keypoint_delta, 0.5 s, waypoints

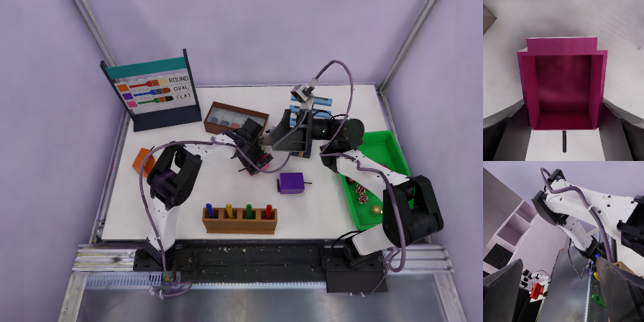R 61 602 387, -97 -22 -11, -24 73 64, 83. L 21 940 507, 41 88 25, 51 1 -86, 66. Camera 973, -2 88 48, 100 3 0

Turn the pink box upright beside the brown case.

R500500500501496497499503503 L502507497479501530521503460
